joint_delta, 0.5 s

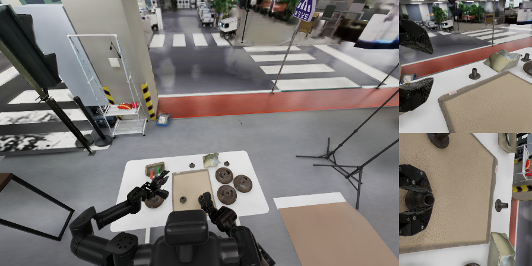R joints 10 -27 25 -125 -33 46 -25, 405 -91 35, 72 24 -65, 31 -95 -1, 23. L joints -57 69 -85 -119 -21 23 -6, 545 168 180, 77 -45 -45, -39 23 -89, 45. Camera -67 -39 1278, 69 -4 -73, -5 -100 0

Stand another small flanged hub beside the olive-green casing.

R464518402419406638452477 L500500500500500500500501
